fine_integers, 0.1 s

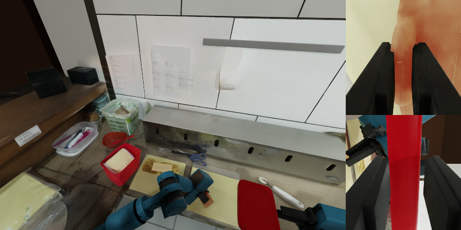R 267 -357 158, 28 96 0, -1 0 100, 19. L 398 -143 36, 29 -54 -79, -36 70 -62, 8. Base. Camera 58 1 689, 81 0 -58, 0 -100 1
26663,-35668,15779,2864,20636,20685,1883,39808,-14260,3616,-6697,27482,-9445,838,0,0,0

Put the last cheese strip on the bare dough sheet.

26662,-35666,15781,2872,20628,20692,657,40174,-14865,3521,-6758,27469,-9523,2163,-1,1,-1
